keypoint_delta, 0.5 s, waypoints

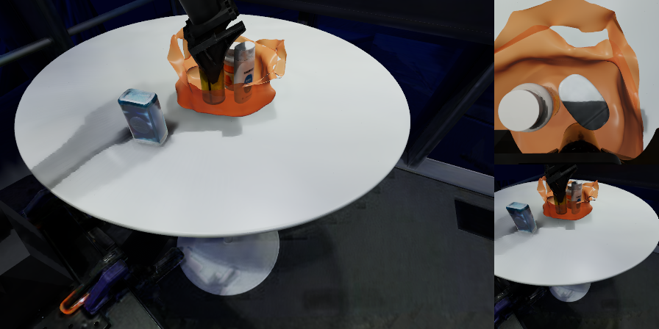R -65 239 460, 42 90 8, 19 0 -98, 47. Camera 312, 3 75 66, 100 -3 0

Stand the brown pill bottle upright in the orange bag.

R499505499501502486495502515
